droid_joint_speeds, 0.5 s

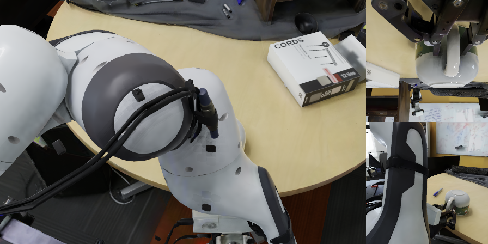R joints -24 68 -29 -116 121 66 11, 483 -257 45, 91 41 0, -41 91 0, 34. Camera 31 -356 814, 55 24 -80, 40 -92 0

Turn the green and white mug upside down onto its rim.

[0.05, -0.14, -0.07, -0.14, -0.05, 0.05, 0.01, 0.02]
